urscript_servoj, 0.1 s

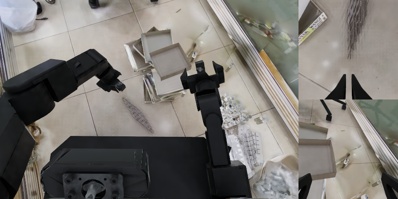R joints 4 12 5 -104 6 3 32, 445 -224 286, 93 2 -38, 15 -94 31, 99. L joints 50 -14 -80 46 -37 -63 31, 419 113 97, -25 -32 -92, -79 62 0, 7. Camera 112 -45 934, 30 1 -95, 2 -100 0
servoj([0.0692, 0.2154, 0.0859, -1.8231, 0.1038, 0.0520, 0.5639]) # right
rq_move(3) # right
servoj([0.8720, -0.2479, -1.3962, 0.8012, -0.6431, -1.0986, 0.5342]) # left
rq_move(236) # left

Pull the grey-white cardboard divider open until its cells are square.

servoj([0.8609, -0.2305, -1.4115, 0.7559, -0.6629, -1.0609, 0.5586]) # left
rq_move(234) # left
